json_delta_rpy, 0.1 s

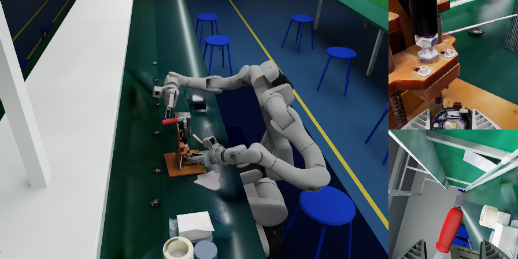R 485 14 272, 10 99 4, 27 1 -96, 54. L 384 111 56, 58 -65 -50, -75 -67 0, 40. Camera 513 1510 1184, -8 -82 -56, -99 10 0

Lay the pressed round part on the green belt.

{"right": {"position": {"x": -0.7, "y": -0.8, "z": -1.7}, "rotation": {"roll": 0.0, "pitch": 0.0, "yaw": -0.1}, "grip": 0.46}, "left": {"grip": 0.27}}
